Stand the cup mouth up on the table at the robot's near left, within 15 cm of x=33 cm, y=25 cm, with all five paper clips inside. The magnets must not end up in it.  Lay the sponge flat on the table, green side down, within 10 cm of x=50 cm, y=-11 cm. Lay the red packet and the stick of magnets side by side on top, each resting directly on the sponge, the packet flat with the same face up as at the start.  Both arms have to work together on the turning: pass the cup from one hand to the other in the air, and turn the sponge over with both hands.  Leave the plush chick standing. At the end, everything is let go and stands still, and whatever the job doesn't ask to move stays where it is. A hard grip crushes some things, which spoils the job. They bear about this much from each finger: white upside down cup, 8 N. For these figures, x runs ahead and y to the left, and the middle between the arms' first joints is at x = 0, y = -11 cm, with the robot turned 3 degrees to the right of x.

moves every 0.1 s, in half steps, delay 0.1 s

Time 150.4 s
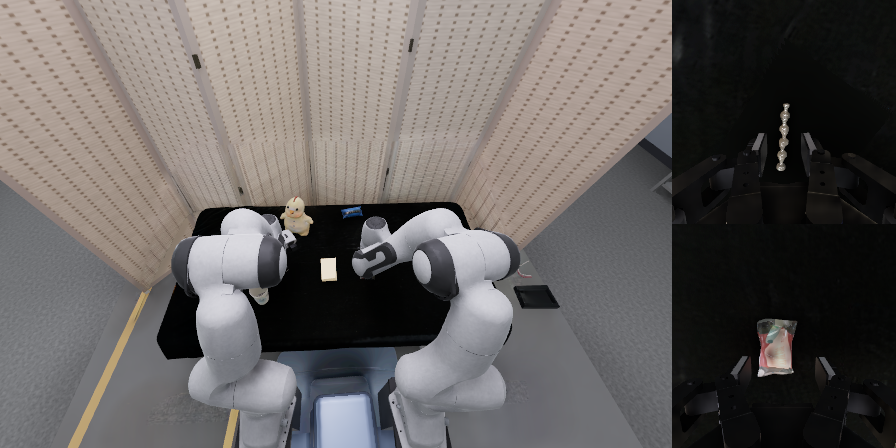C551 R539769395501600499494499400058e569624321 L443769400501600500558500418032e449623320

R496506506 L481510487500518502500
L483510489500518502500
L489508489500514502500
R500496498 L493504489500510502500
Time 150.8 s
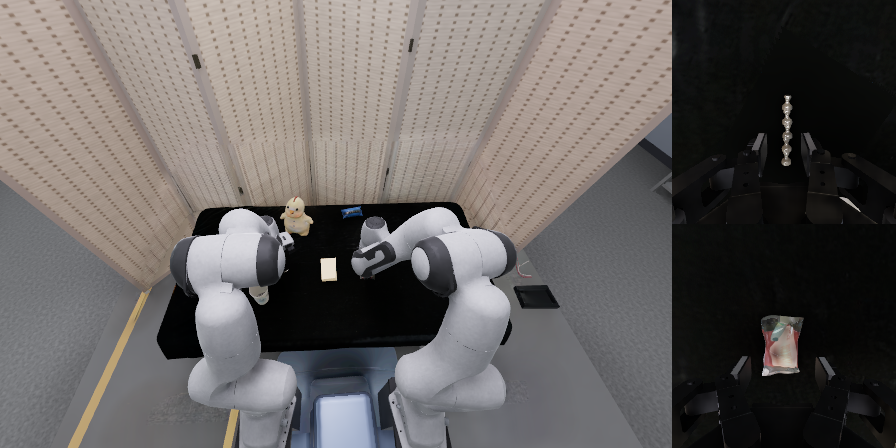C551 R538771397500600498494498400058e570625323 L441770399501600500553500415032e448623321

R502496498 L495502490500508502500
R502496496 L497500490500506502500
R502496496 L497498490500506502500
R502496496 L495498490500506502500
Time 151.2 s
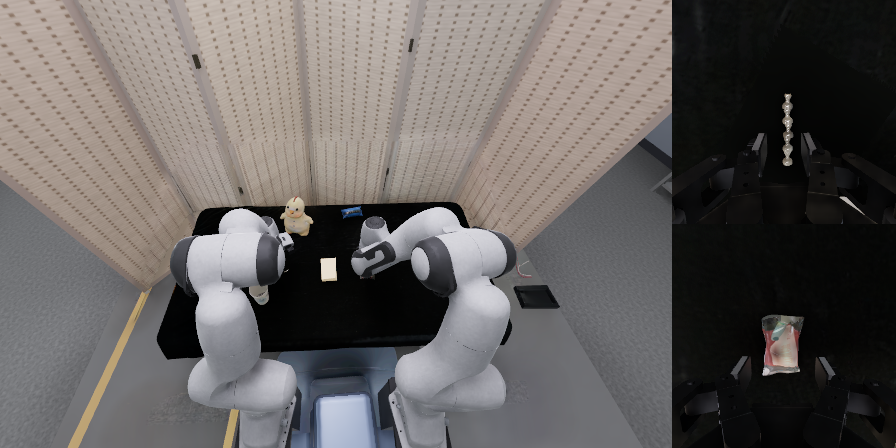C551 R538771397500600498494498400058e570625323 L441771399501600501551500414032e448624321

R502496496 L495498492
R502496496 L496496494
R502496496 L498496496
R502496496 L500494498
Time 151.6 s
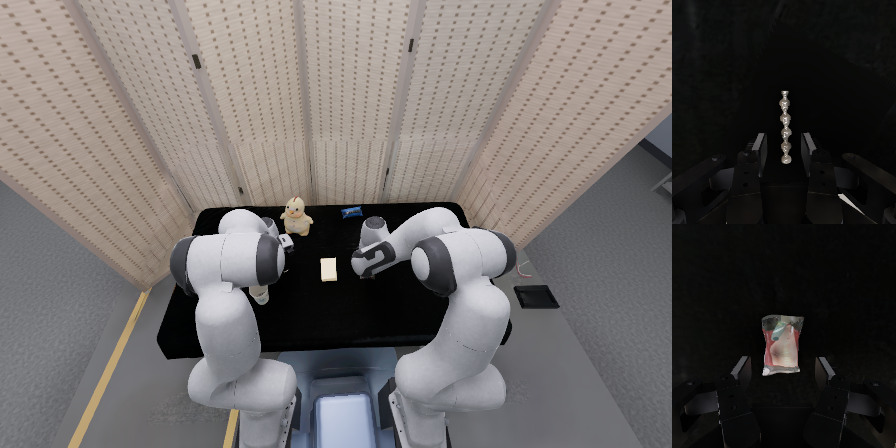C551 R538771397500600498494498400058e570625323 L440771398500600500549500413032e448624321

R502496496 L500494498
R502496496 L500494498
R502498496 L500494498
R502498496 L500496498
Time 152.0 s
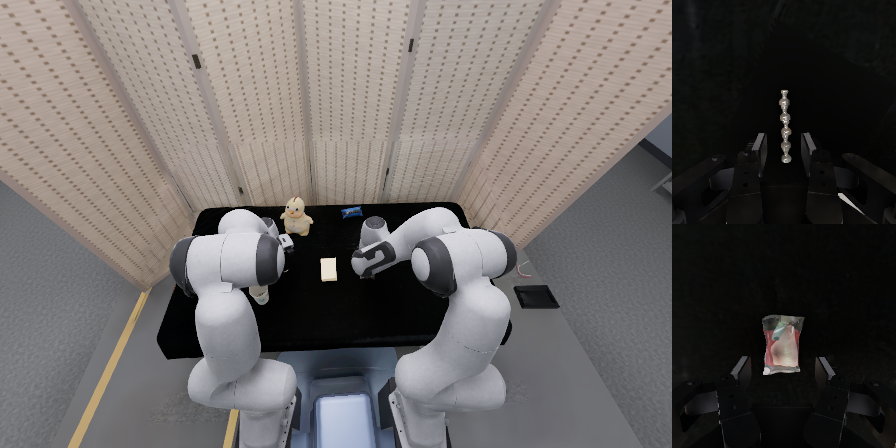C551 R538770397500600499494499400058e569625323 L440771398500600501549501413032e448623321

hold
hold
hold
hold
